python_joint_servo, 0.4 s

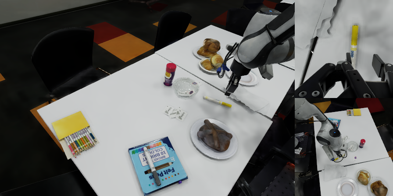R joints -10 19 -6 -137 2 157 -49, 477 -153 96, -1 -2 -100, -48 87 -1, 42. Camera 237 518 618, 54 -45 -71, -58 -81 7
arm.servo_j([-0.183, 0.328, -0.113, -2.391, 0.034, 2.736, -0.849])
arm.gripper.move(0.042)

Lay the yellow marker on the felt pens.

arm.servo_j([-0.212, 0.360, -0.086, -2.355, 0.063, 2.732, -0.895])
arm.gripper.move(0.041)
